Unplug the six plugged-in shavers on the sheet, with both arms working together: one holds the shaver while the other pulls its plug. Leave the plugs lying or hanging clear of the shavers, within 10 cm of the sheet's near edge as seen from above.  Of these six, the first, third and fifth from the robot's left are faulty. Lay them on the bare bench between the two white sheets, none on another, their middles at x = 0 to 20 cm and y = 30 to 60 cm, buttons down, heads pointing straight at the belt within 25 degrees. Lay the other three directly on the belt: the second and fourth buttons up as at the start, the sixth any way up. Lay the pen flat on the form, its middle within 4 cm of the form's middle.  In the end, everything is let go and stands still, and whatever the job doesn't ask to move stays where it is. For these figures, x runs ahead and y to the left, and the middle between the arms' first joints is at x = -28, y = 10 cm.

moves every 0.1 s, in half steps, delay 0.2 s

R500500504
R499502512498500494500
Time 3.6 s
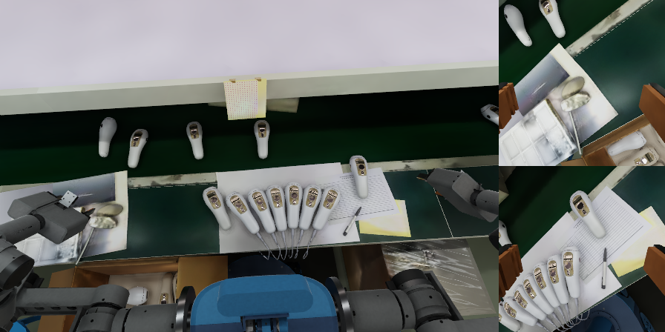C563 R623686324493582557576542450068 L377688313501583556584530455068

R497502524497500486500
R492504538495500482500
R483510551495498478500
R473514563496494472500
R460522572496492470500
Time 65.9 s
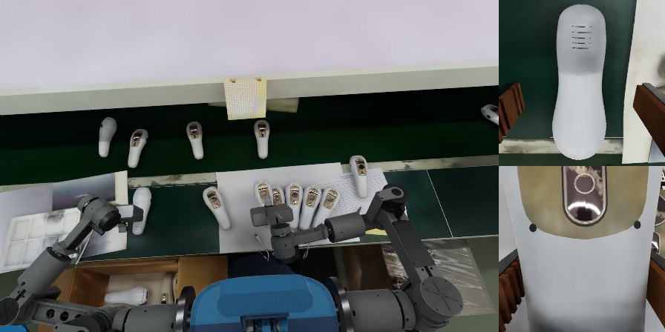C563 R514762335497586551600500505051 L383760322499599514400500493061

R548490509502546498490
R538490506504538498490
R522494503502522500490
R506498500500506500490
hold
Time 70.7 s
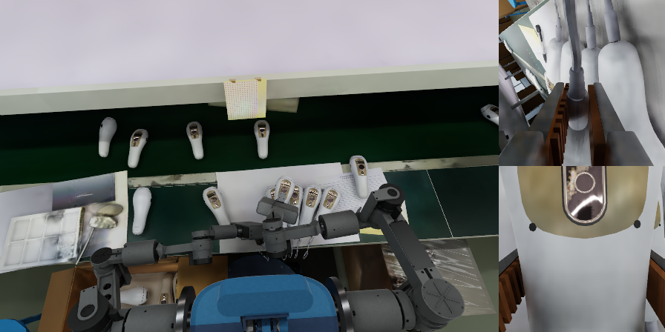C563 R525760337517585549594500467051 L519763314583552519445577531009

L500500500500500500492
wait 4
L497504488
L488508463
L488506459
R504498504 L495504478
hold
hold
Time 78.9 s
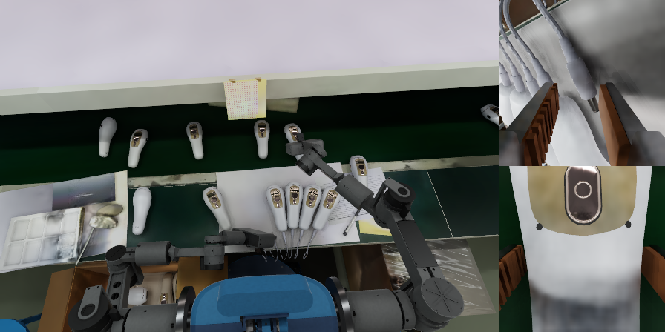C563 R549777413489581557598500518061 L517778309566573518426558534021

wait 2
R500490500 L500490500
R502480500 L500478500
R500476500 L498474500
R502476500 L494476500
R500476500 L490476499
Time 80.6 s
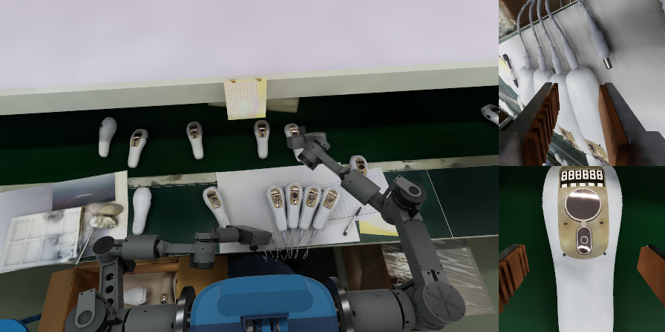C563 R548764414489581558598501518061 L512765308566573518426559534021

L474502507493502490500
L453498517491504479500
L438488531494498472500
L430476542498490468500
L433472544502486472500
L452480533501488482500
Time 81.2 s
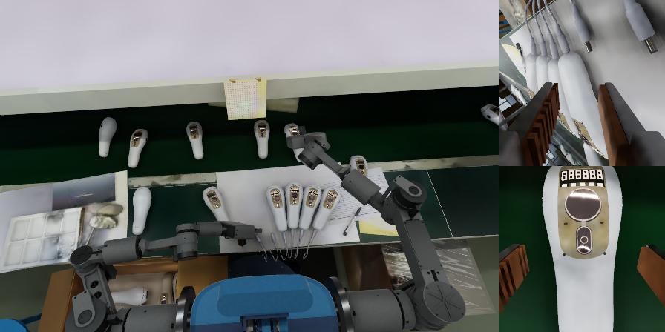C563 R548764414489581558598501518061 L499762314580559515440573532021

L479492515500494494500
L496498504
hold
hold
hold
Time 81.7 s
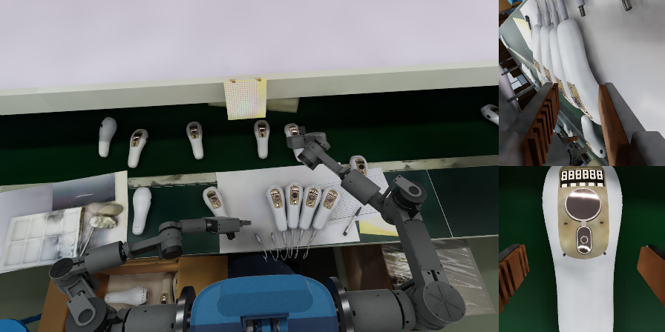C563 R548764414489581558598501518061 L493760318583552520444578529021

R494502494
R479504477496498502500
R460508456492498502500
R445508437490500501500
R438508417488502499500
R433506400488502497500
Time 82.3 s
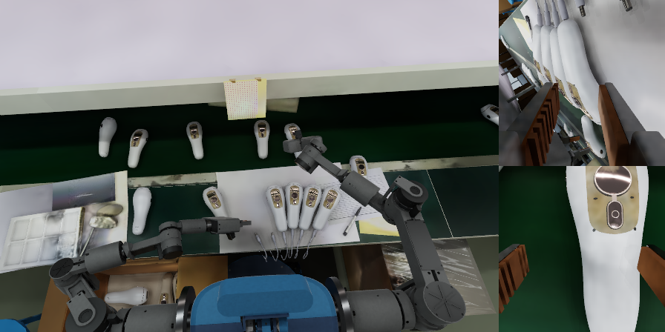C563 R540766405487584553598503519061 L493760318583552520444578529021

R436502388490500497500
R443496379492502496500
R453492375494504494500
R463486378496504496500
R474482380500504496500
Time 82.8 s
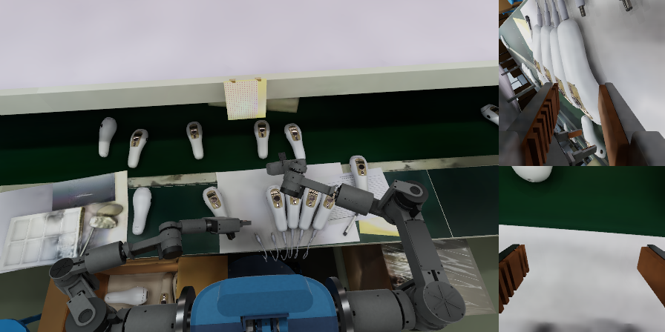C563 R524765373492589546599501515061 L493760318583552520444578529021

R484476387504504496500
R495474402506506498500
R501474414508506500500
R506474426508504500500
R507476442506504502500
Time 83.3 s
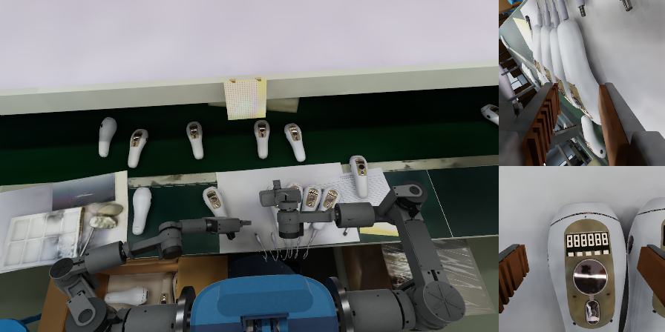C563 R520759344496587549600499509061 L493760318583552520444578529021

R506482460506502502500
R505490478
R500498492
hold
hold
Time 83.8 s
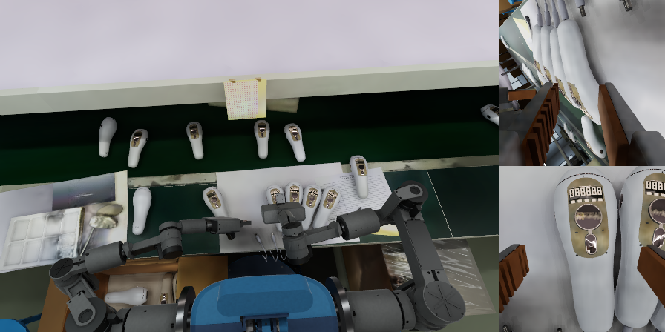C563 R522755334496585552600500508061 L493760318583552520444578529021

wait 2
R502510498 L500502500500500500509
R502522498 L500500500500500500509
R500528498
R500528496
R500528494500502500500
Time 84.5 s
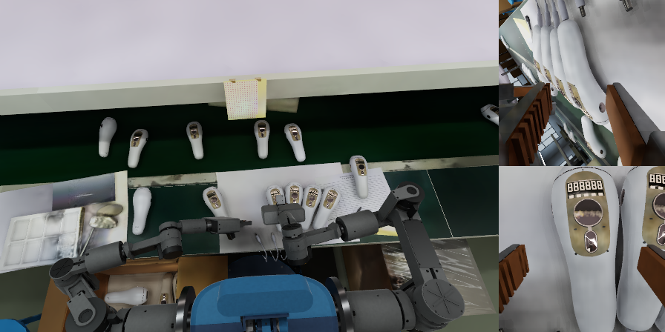C563 R522759334496585553600500508061 L493760318583552520444578529030

R500528496
R500528496
R502528496
R502524496
R500516498
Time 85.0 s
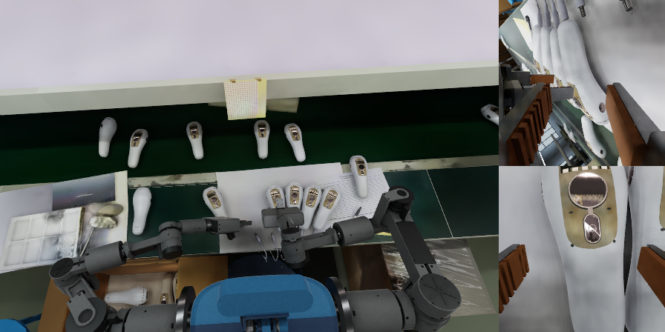C563 R522767333496585553600500507061 L493760318583552520444578529030

R500516498
R500518498
R500516498
R500512498
R500510500
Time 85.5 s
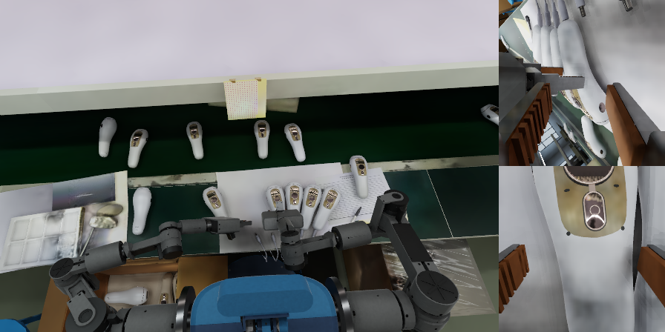C563 R522771332497585553600500507061 L493760318583552520444578529030

R500510500
R500510502
R500510506
R500510506
R498508504
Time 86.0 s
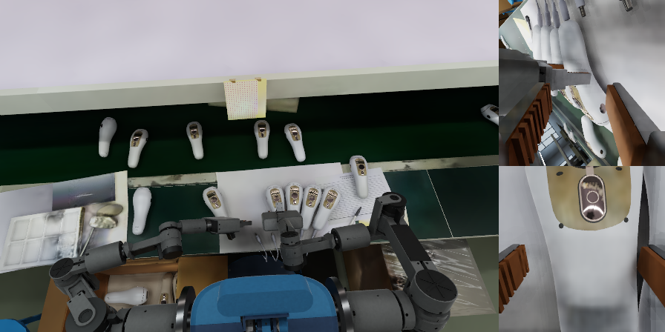C563 R522774333496585553600500507061 L493760318583552520444578529030

R498506504
R500506502
R500506502
R500506504
R500504502
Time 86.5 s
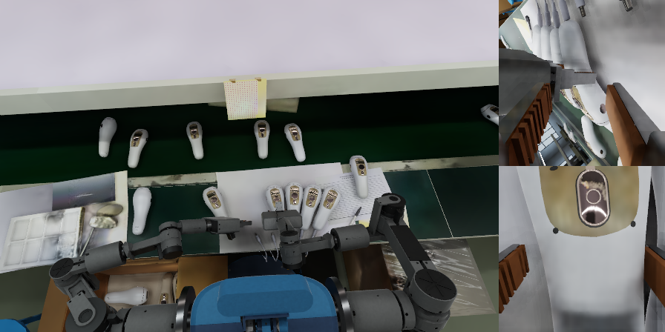C563 R522776334497585553600500506061 L493760318583552520444578529030

R500504502
R500504504
R500504502
R500504502
R500504502
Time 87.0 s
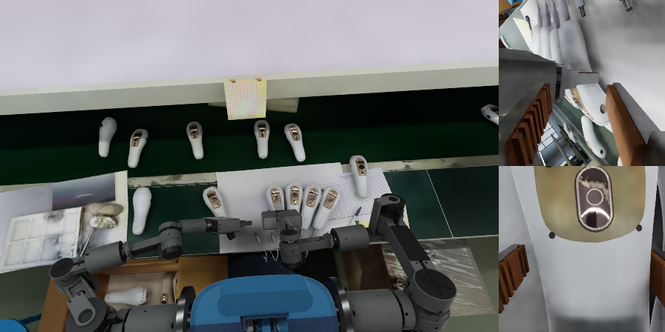C563 R522777335496585553600500506061 L493760318583552520444578529030

R498504502
R498504502
R500504502
R500504502
hold
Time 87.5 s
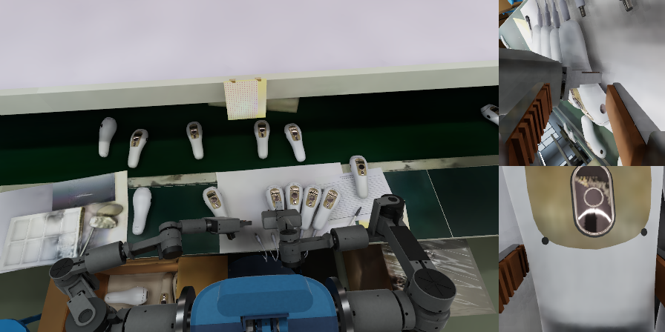C563 R522778335497585553600500506061 L493760318583552520444578529030

hold
hold
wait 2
R500500502500500500460
R500500502500500502460
R500500500500500500460
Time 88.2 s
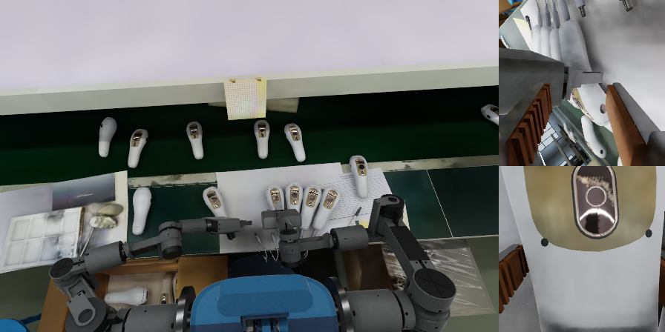C563 R522778336497585553600500506052 L493760318583552520444578529030

R500500500500500500460
R500500500500500500460
R502488502
R500476500
R500472500
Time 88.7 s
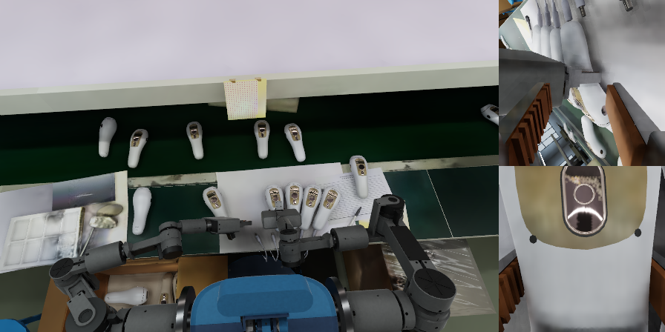C563 R522778335497585552600500507052 L493760318583552520444578529030

R500472500
R500472500
R500472502
R500472502
R500478500
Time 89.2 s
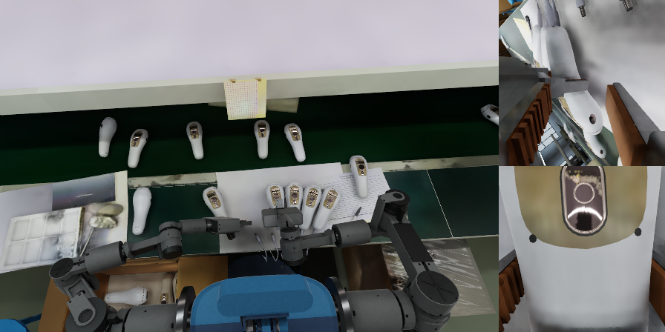C563 R522770335497585552600500507052 L493760318583552520444578529030

R500478500
R500474500
R500470502
R500474502
R500486500
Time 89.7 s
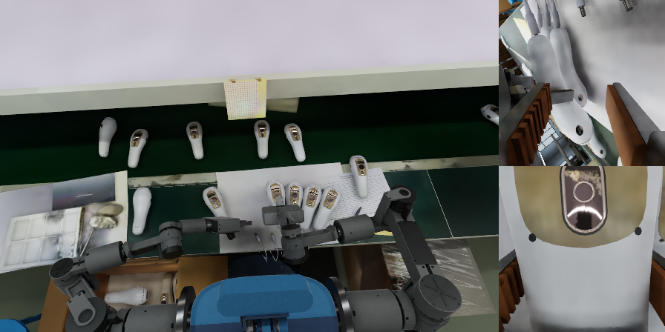C563 R522764335497585552600500506052 L493760318583552520444578529030

hold
hold
hold
R506502504500508500490
R523502511498526500490
R539500514498544500490
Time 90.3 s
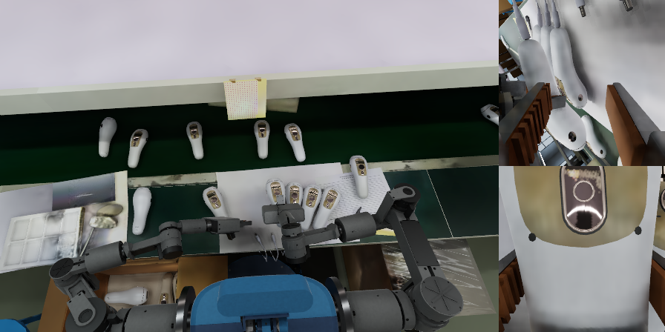C563 R523762336498585552600500504052 L493760318583552520444578529030

R545496514500552500490
R542494510502548498490
R526494505502530498490
R508498502500510500490
hold
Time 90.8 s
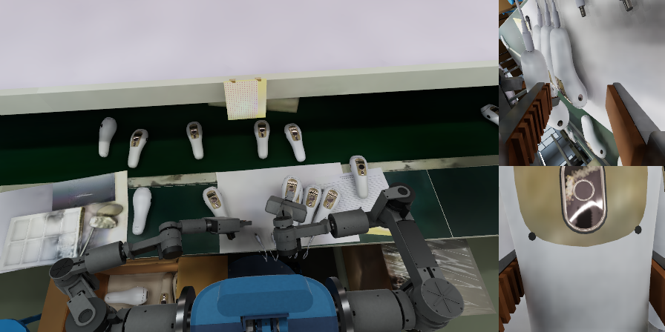C563 R533761339519585549593500464052 L493760318583552520444578529030

hold
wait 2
L510504499
L538506494500502502500
L569506488
L591500483
